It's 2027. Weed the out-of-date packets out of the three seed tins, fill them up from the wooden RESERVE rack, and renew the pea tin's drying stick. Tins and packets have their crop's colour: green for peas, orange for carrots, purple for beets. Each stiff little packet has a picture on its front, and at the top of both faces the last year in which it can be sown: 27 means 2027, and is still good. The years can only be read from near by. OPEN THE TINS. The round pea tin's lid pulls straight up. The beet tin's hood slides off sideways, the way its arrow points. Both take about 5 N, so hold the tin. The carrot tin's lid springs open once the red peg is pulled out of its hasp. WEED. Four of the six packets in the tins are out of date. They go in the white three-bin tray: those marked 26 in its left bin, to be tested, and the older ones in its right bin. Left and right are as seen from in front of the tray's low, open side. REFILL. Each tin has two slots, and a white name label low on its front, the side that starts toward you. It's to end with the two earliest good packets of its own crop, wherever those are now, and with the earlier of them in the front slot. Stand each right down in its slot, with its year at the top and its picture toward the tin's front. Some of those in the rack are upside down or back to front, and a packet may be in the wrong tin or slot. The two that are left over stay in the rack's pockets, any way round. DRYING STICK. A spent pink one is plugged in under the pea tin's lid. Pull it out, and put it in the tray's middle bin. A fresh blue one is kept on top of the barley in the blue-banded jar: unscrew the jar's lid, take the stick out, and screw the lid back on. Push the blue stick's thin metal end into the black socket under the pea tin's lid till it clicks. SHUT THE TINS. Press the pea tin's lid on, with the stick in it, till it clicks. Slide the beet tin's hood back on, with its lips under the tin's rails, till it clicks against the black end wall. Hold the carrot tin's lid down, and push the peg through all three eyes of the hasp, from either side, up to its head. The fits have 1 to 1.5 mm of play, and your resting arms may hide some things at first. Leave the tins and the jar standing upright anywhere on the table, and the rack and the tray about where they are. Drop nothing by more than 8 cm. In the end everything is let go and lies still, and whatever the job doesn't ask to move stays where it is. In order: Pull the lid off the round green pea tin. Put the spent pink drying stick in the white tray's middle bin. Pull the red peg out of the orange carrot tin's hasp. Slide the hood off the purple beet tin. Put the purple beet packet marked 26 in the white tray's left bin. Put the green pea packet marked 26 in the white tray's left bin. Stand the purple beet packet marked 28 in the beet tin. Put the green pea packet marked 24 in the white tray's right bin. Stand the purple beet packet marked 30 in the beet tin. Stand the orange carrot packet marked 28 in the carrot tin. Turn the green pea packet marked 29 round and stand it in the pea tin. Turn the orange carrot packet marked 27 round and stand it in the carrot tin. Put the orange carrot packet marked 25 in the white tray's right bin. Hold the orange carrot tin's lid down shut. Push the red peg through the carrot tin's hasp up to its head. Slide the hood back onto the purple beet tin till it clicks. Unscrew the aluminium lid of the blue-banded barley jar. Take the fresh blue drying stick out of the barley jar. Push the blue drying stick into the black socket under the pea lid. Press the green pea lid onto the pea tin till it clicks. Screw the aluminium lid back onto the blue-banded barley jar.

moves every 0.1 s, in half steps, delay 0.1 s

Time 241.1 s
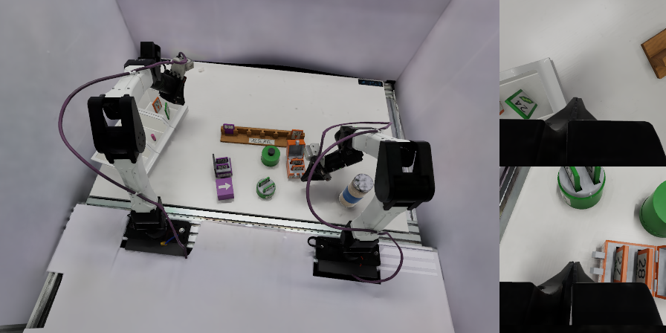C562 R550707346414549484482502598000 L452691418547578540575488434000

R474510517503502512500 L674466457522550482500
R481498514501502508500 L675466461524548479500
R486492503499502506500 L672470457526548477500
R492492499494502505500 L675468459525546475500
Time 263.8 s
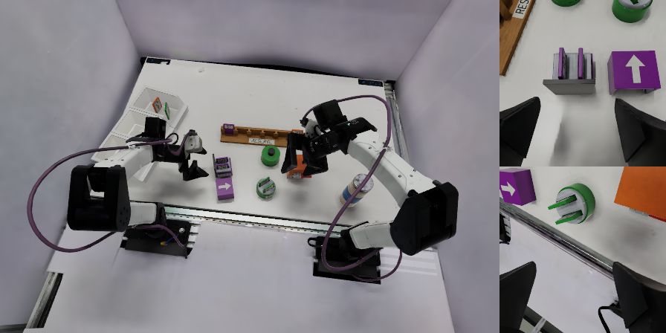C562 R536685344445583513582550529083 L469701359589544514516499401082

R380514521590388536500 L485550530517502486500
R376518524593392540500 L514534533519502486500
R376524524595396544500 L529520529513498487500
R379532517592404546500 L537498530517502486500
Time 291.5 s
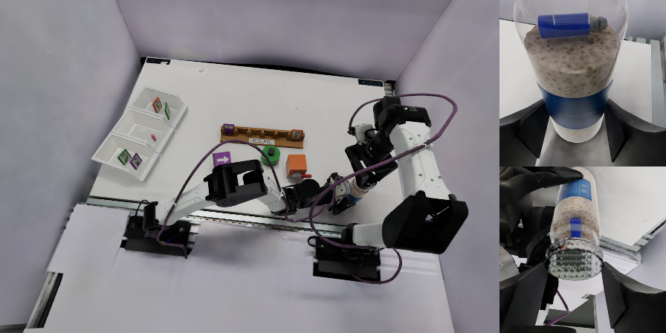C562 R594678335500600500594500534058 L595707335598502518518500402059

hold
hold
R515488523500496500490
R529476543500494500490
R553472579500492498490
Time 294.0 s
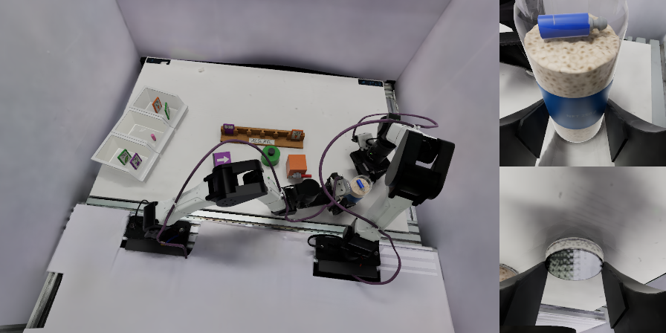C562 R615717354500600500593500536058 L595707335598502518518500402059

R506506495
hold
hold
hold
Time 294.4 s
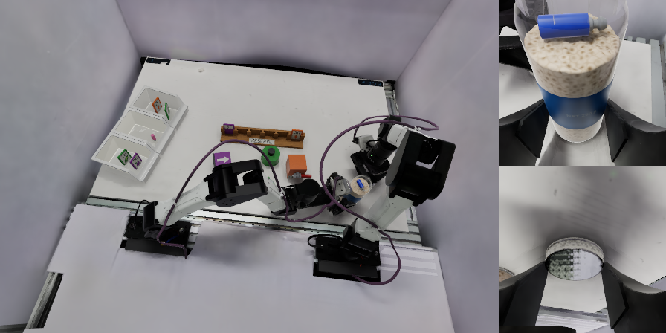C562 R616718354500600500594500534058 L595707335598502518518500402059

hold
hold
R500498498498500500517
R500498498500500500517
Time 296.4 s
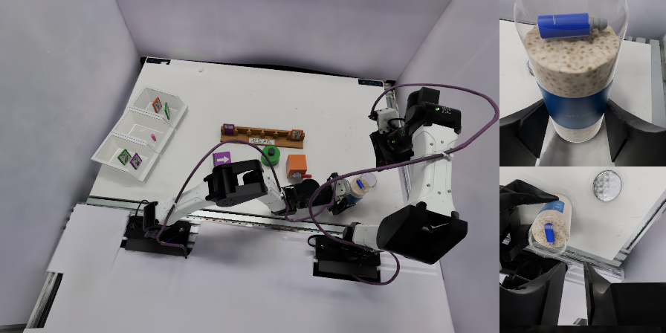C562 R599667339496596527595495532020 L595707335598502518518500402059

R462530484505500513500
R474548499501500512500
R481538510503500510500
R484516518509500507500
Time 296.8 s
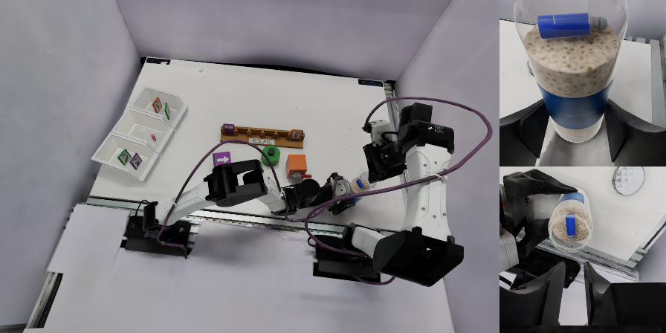C562 R596674333492597523595500532020 L595707335598502518518500402059

R486494524515500504500
R486490522515498504500
R486492518513498505500
R486492516511498505500
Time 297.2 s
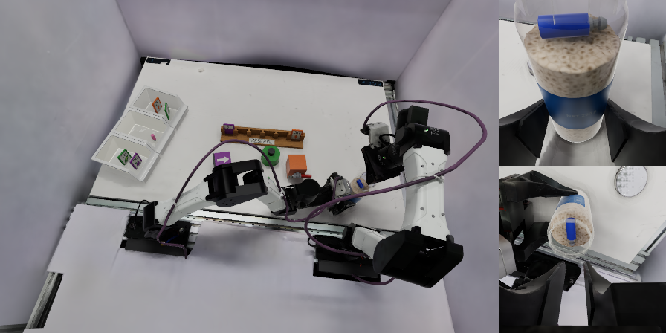C562 R595674335493596526595498532020 L595707335598502518518500402059

R487494513507500505500
R491496509505500506500
R496498504
hold
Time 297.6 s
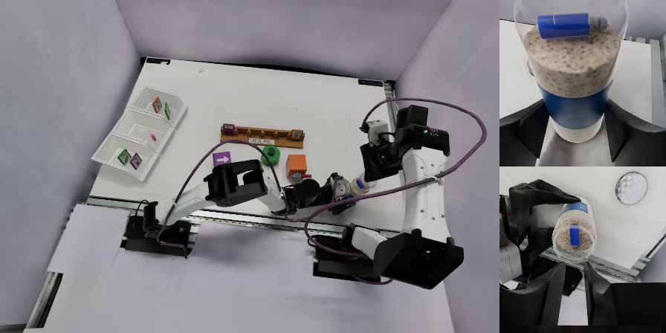C562 R594674336490595529595500532020 L595707335598502518518500402059

hold
hold
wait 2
R496508519523496506500
R492516537545494511500
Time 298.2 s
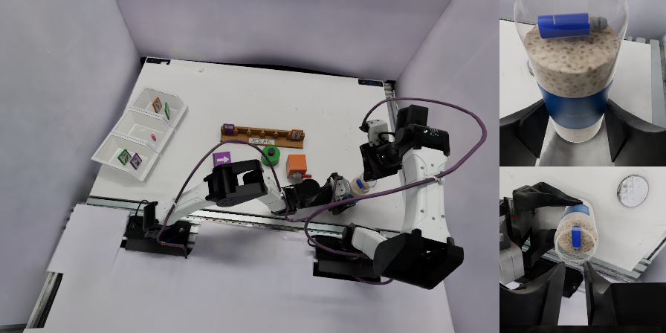C562 R593674337489595530595500532020 L595707335598502518518500402059

R495544531543494511500
R499558524535494506500
R500560518518494502500
R500558514508494501500
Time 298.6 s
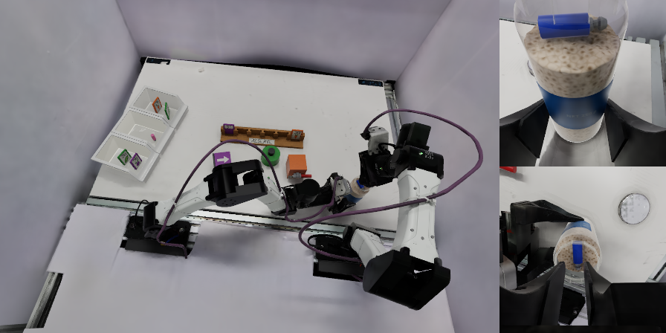C562 R592683337484588545595501532020 L595707335598502518518500402059

R503532514506496499500
R503514512506496499500
R503504508
R501504506
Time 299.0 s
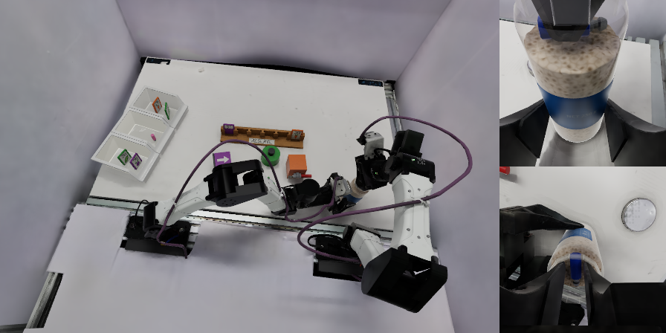C562 R592687338484587546595501532020 L595707335598502518518501402059

R503504506
R503504506
R503504506
R501502506
R502502504
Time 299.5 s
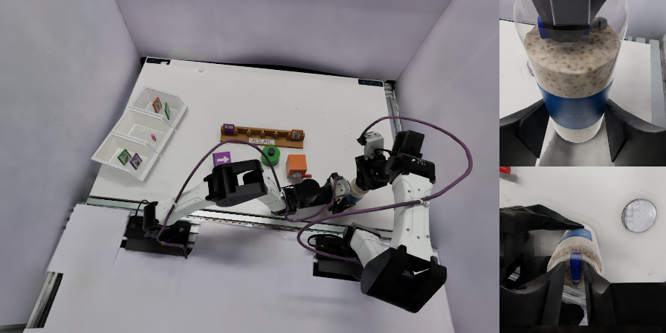C562 R592687338483587546594501533020 L595707335598502518518500402059

R502502504
R502502504502500498481
R502502504502500498481
R500500502500500500489
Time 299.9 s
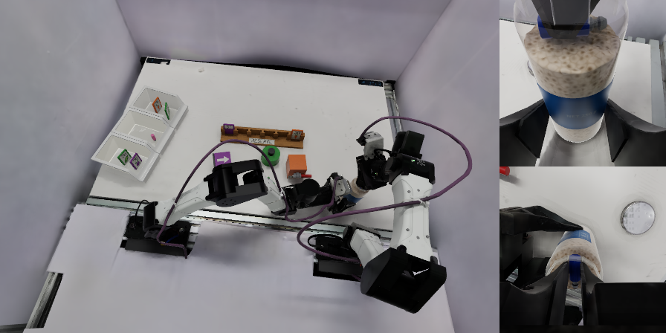C562 R593687339483587547594500534011 L595707335598502518518500402059

R500500498500502500490
R500500498500500500490
R500500498500500500490
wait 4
R497478492496500500490
R494456485492500503490
R497430488494502503490 L500500500502500500525
R497412492496502500490 L500500500502500500525
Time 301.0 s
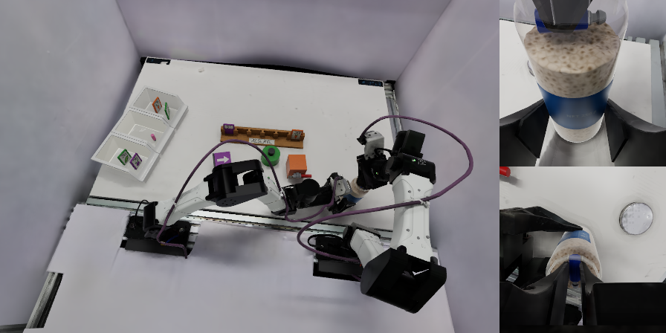C562 R593683340484586548594499534011 L595707335598502518518500402059

R493424493492506503490 L500500500502500500524
R489440489489512505490
R470468499479540512490 L484496498500500498500
R453484511472564519490 L469492493500500496500
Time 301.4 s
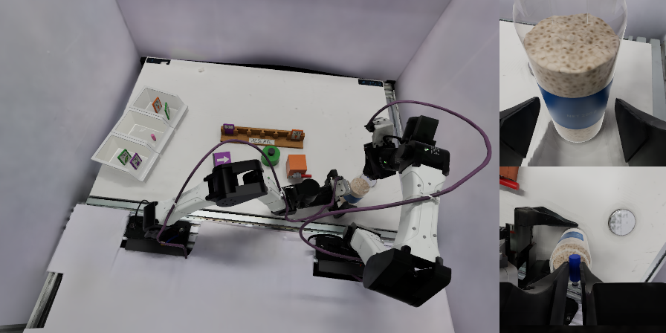C562 R592673342485585550595499531011 L595708335598502518518501402083

R418498537465578526490 L455488491
R398504559463588530490 L455472491501500490500
R390524576466582524490 L457458493501500488500
R391540586472572517490 L457458493501500488500
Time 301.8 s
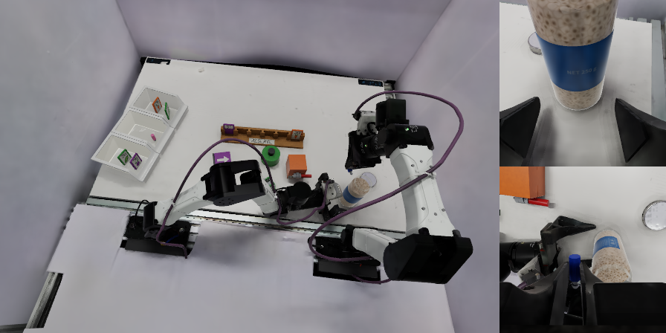C562 R575676349483592535599516506011 L586711334598505518518501402083

R410560578477560509490 L449458510515482494500
R425570570482550504490 L439456527530464501500
R449560552488538499490 L423444551554436518460
R466548538494526497490 L412428564572416530460
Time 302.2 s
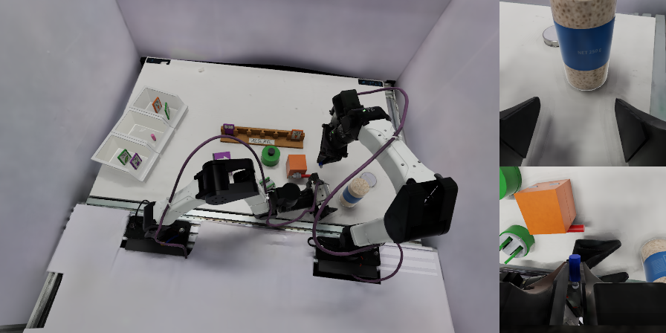C562 R561688359485596524597519484011 L577709336596506528527512404072

R484526522498518496490 L397418568582402549460
R497512510497514494490 L379424571584392567478
R504504502497510494490 L386440561570400575483
R506504497497508492490 L400448545559410576493
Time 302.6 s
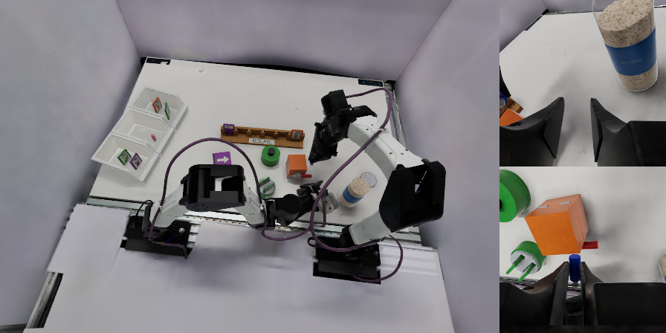C562 R558691362485596525596520479011 L565694341576504565553553434024

R508504497497508492490 L439452535541432562500
R508504495495506492490 L467450528529450545500
R508504495495506492490 L482468542515466529500
R506502495495504494490 L490488557508476517500
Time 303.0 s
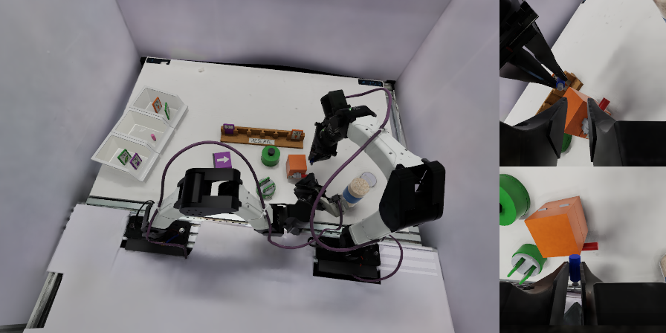C562 R559692362487596525596518477011 L560688344556506582552575459024

R503498494 L493500549503484512500
R503494494 L494504539503488508500
R502494496 L498506522501492506500
R500494500 L503506508500494504500
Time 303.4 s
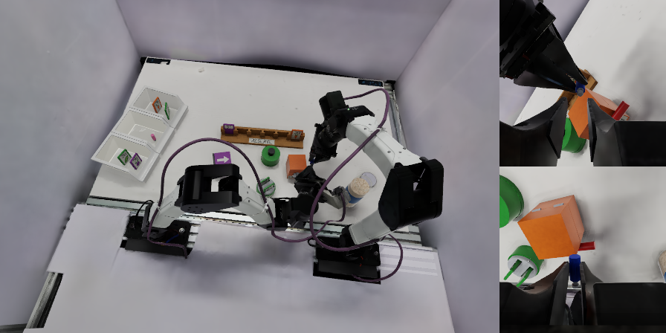C562 R560693361490597523596516475011 L558687350552506585551578463024

R498492502 L505506506500494504500
R498492504 L505506506
R498496502 L502508504
L500514504
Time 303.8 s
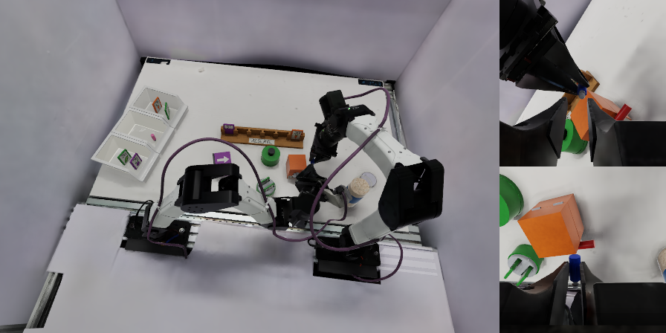C562 R559692361490597523596516475011 L559685350551505586552577464023

L498520502
L498518502
L498510502
hold
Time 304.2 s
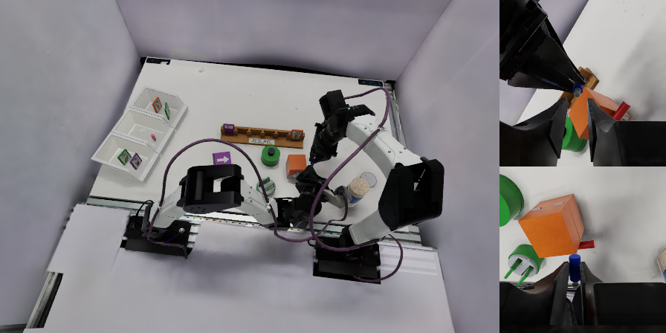C562 R559692361490597523596516475011 L559688350550507586550579465023

L500496500
L500496500
L500496500
L500496500
L500496500
L500496500
L500496500
hold
L500496500
L500496500
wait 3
L506502517500502498500
L514506533500504498500
L512510541
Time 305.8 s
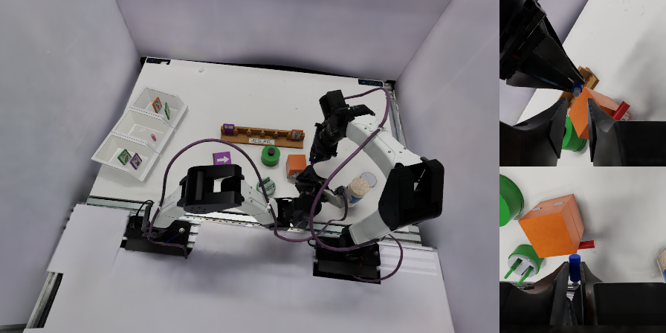C562 R559692361490597523596516475011 L559688352549507587551579465023

L512514541500502500500
L514518521
L515516506
R503502494 L512512501
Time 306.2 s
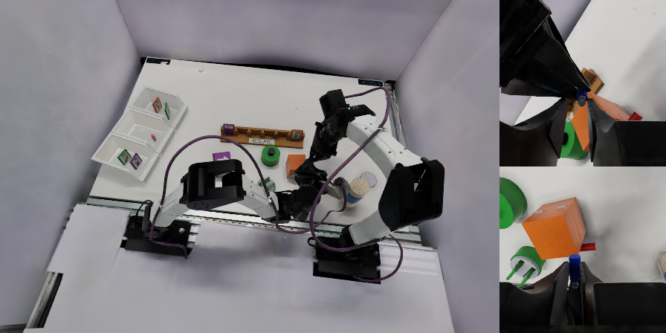C562 R559691362489596525595517475011 L559689357548506588552578466023

R503502494 L512510499500506502500
R501502494 L512510499500506502500
R503502494 L512510499
R501502494 L510506499
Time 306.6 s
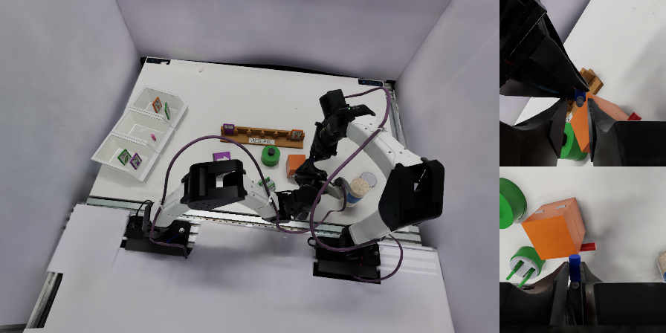C562 R559691362490596525595517475011 L559690357549506587552578465024

R501502494 L506502499
R502502496
R502502496
R502502496
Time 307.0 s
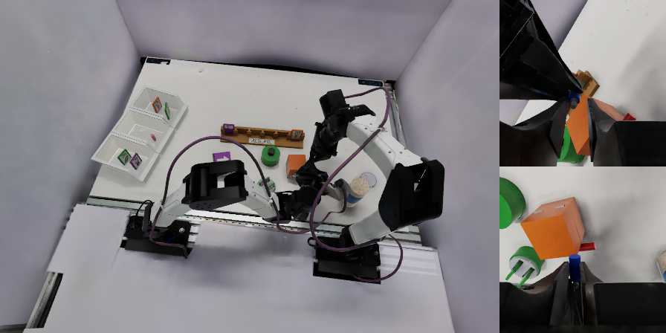C562 R560691362490596525595516475011 L561690357550507586551578464023

R500502496
R500502496
R502502496
R502502496
R502502496
R500502496
R500502496
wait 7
L500498504
L501498506
L501496508
L499496510
L499498508
L499498508
L499498510
L499498508
L499498508
L499498508
L499498508
R500502496 L499498506
R499502494 L500498504
R499502492
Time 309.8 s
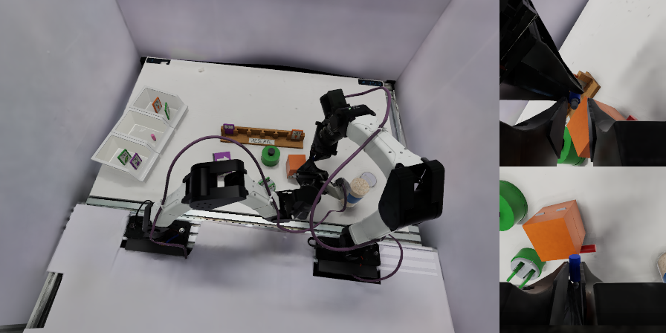C562 R560691363490596526595517475011 L560690357550507586551578465023

R499502492
R499502492 L500500502500500500476
R499502492 L500498502500500500476
R499500494 L500500500500500500486
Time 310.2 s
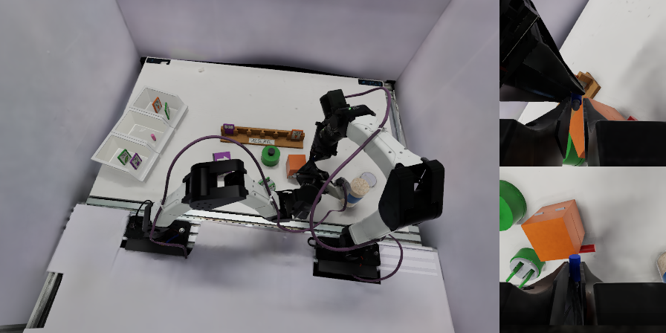C562 R560692363490596525596516475011 L561690357550507586551579465011

R497500494 L498500500498500500489
R497500494498500500516 L498500500498500500489
R497500494498500500516 L498500500500500500489
R498500496498500500515
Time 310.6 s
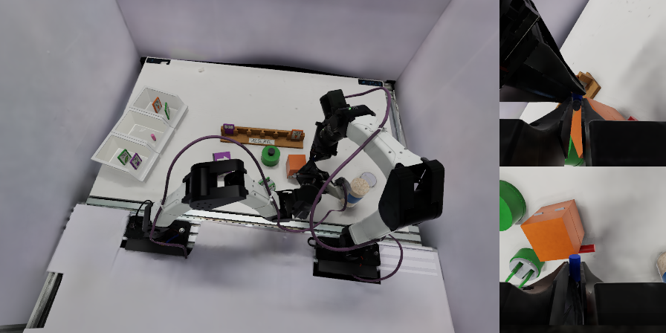C562 R560692362490596525596516475025 L561690358550507586550579464011

R498498496
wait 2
R504470498 L470486499
R512440499498498500500 L442474500
R505432506500494498500 L394458501500502498490
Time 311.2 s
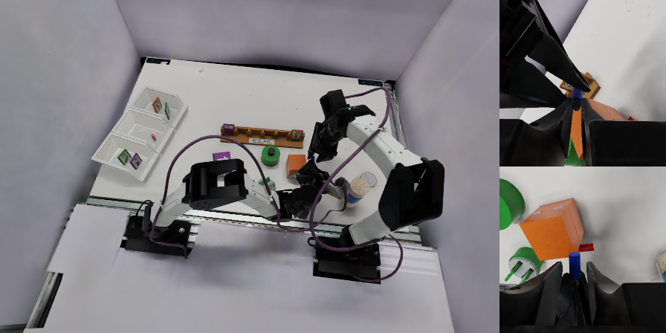C562 R559690361488597522595518475027 L560690357553507585549579463011

R502434522509492493500 L352442506500498500490
R479468545523486485516 L332432506
R453492571536480482516 L341428495502500496490
R418504599550468477512 L347442484500504500490
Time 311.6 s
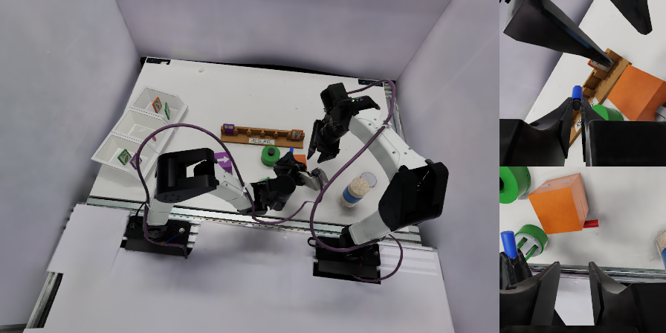C562 R555685357488598517597515483042 L536679361549507587551579465011

R397510626560460475500 L347458482499506508490
R378510636564458479500 L350470486499506512490
R366504639567458485500 L354480486498506514490
R381502630562468493500 L382492487498504514490
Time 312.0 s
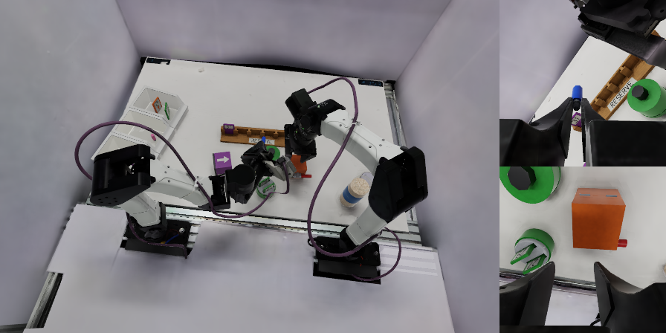C562 R538692362492597524599505511042 L512666362549503587556576466011

R396502620556478500500 L408506488498502514490
R435508606547492503500 L450528487496502519490
R462514593541500504500 L476552486494504523490
R477502585537504504500 L494558485495506525490
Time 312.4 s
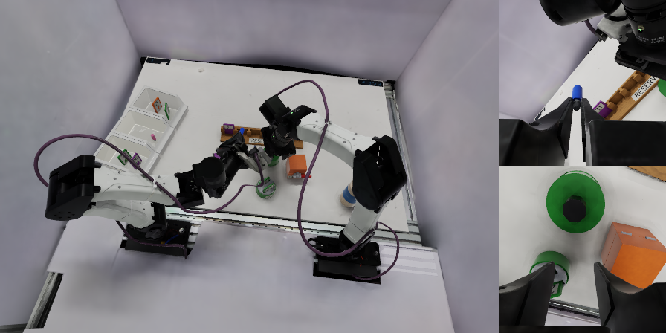C562 R528698366491595531597502523042 L500659362548501588558574467011

R484494576535506504500 L498556486496506521490
R486486572532506503500 L498550486496504519490
R485484570530506503500 L497546486496504517490
R487484568528506503500 L499538488497504512490
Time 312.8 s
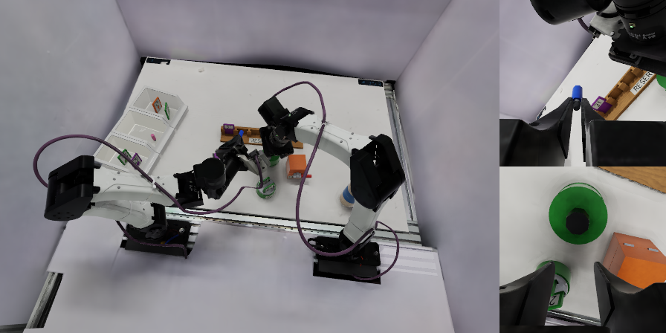C562 R528699368490594533597502524042 L500663362549505587554577466011

R487484566528506503500 L501524492499502508490
R487482562527506505500 L503512494
R486478556525504505500 L506502495
R487480546521504506500
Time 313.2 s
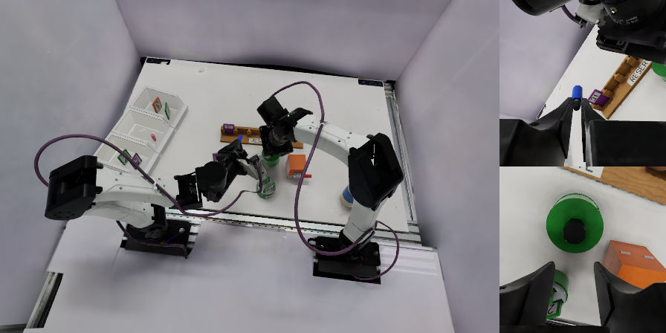C562 R528700372492592539597499523042 L500667361550508586550579464011

R488482534515502506500 L500496500
R488486523511502505500 L500496500
R491490511504500504500
R494496503 L500496500
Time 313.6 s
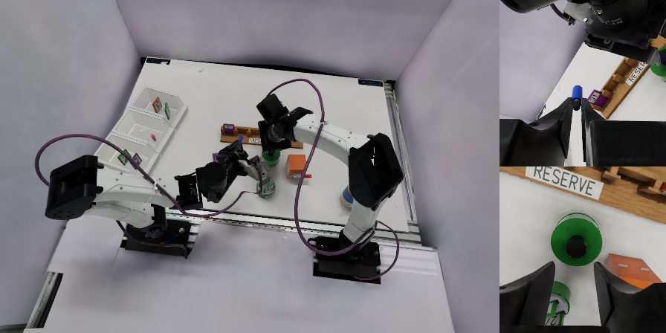C562 R526698376491589545598499522042 L500667361550508586550579464011

L500496500
R501504494
R501504494
R501502494
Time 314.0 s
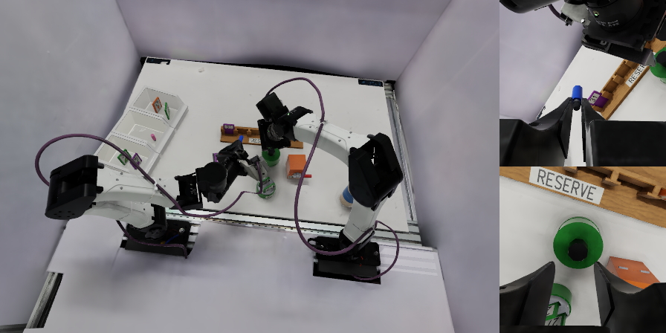C562 R526697376490588546598499522042 L500666361550507586550579464011

R501504494
R501502494
R501502494
R502502496
R502502496
R501502494
R499502494
R499502494
R502502496
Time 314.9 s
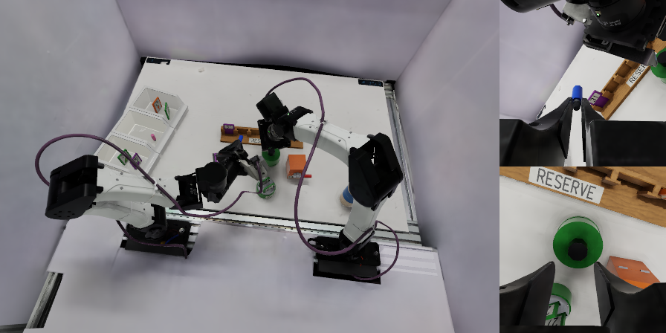C562 R526697376491589545598499522042 L500666361550507587551579465011

hold
hold
hold
hold
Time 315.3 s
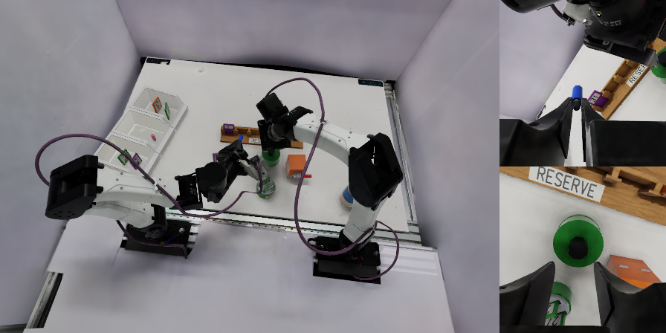C562 R526698376490589545598500522042 L500666361550507587551579465011

R501520510502500502500
R500540520504500504500
R502554516502500502500
R505562511
R501542510
R497520510
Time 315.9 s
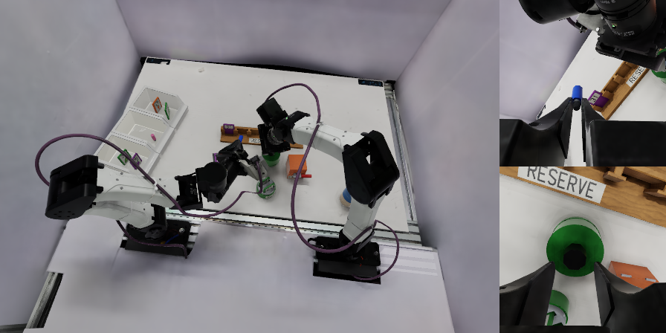C562 R527706376491590543597499522042 L500666361550507587551579465011

R496504515506502503500
R495502513
R499504510
R499504510
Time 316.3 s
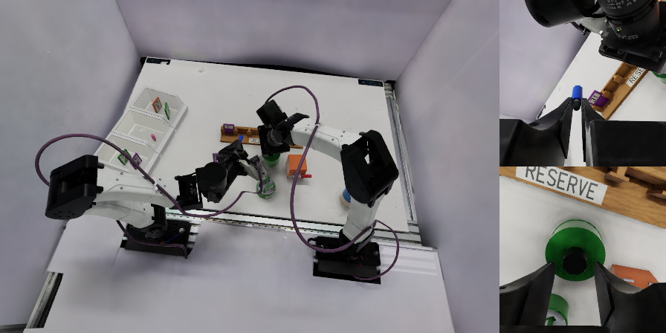C562 R526706376490589544597500522042 L500666361550507587551579465011

R499504508
R503506506
R504506502
R506504501
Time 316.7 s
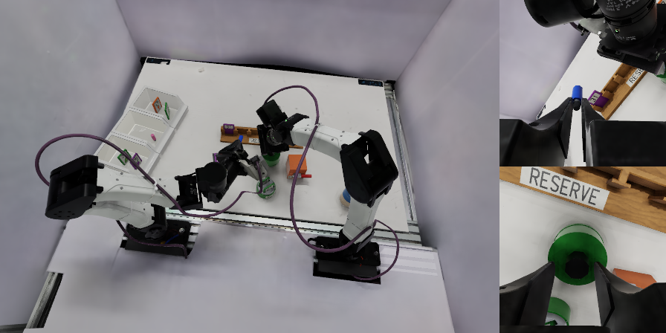C562 R525706377489589545597500522042 L500666361550507587551579465011

R504502502
hold
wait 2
R502498500500500500460
R502498500500500500460
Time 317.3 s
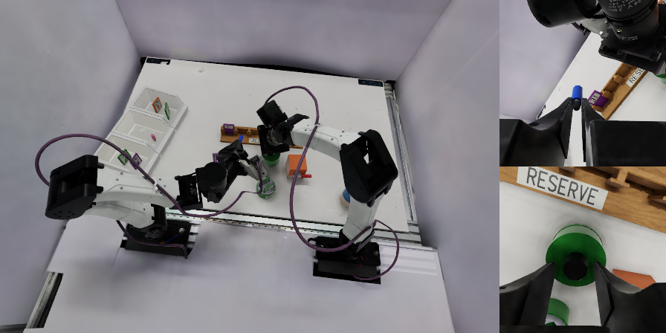C562 R526706377490589545598500522030 L500666361550507587551579465011

R502498500500500500471
R500498500500500500477
R499472492496502504477 L528488481516542516490
R498446486491506511477 L554474462531582531490
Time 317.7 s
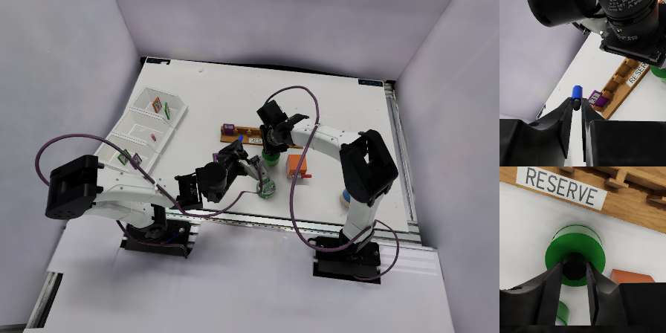C562 R526706378490589545598500522025 L500666360551507586549580464011

R480406466473524549490 L557462448544604531490
R460366448457540587490 L548448444549610523490
R455326440446554614490 L536454442548602519490
R455302436439558623490 L530468440548596517490
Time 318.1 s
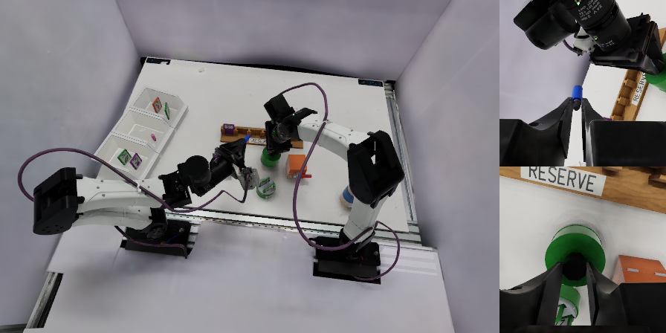C562 R526697375475590536597526503025 L504659357581500558525591466011

R463302434430556618490 L524474439548590515490
R470308431420550611490 L517474438547588511490
R477314432413544604490 L511470436549586507490
R483310435408540600490 L505464435550586501490
